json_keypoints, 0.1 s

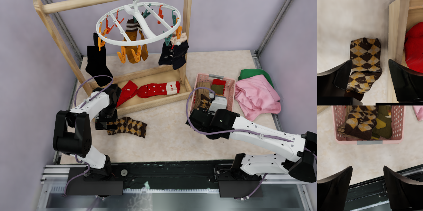R 169 -171 164, 61 -19 -77, -27 -96 3, 71. L 246 298 55, -4 40 -92, 99 17 3, 85. Camera -158 16 955, 48 4 -88, 0 -100 -4
{"right": {"points": [96.7, -148.0, 256.3, 181.6, -127.5, 162.4, 157.4, -215.0, 165.3]}, "left": {"points": [251.2, 250.4, 165.0, 297.6, 306.6, 56.3, 194.6, 289.3, 53.6]}}

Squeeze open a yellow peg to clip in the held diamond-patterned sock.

{"right": {"points": [96.7, -148.1, 256.3, 181.5, -127.9, 162.4, 157.4, -214.7, 165.3]}, "left": {"points": [246.0, 251.9, 150.0, 287.1, 308.0, 39.0, 183.7, 290.6, 41.5]}}
